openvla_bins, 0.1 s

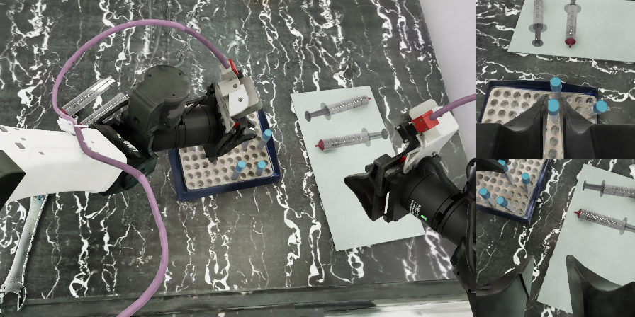R 180 21 614, -52 -49 70, 85 -42 33, 37. L 20 -48 690, 87 -15 47, 32 89 -31, 14. Camera 703, 14 -40 -90

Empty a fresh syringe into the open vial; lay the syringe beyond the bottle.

128 128 128 128 128 128 101 127 129 131 126 127 129 0
